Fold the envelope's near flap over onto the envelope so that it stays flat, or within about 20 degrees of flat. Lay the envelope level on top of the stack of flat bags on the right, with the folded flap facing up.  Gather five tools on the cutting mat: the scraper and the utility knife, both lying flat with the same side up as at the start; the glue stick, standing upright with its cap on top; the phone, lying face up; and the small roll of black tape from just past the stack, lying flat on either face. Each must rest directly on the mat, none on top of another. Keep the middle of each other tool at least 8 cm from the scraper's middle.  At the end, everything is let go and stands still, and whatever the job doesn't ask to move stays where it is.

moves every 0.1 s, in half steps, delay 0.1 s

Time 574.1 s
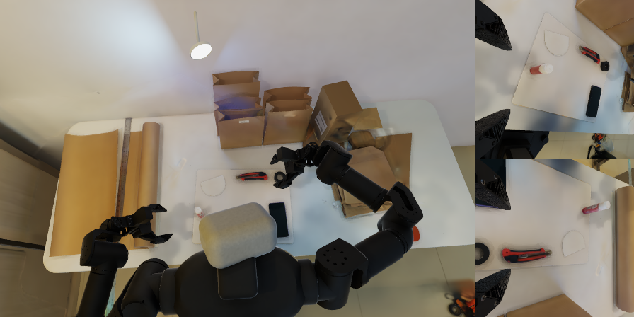C567 R533791351442582497494500600093e617713286 L432787300561577521533500406093e394731201

done
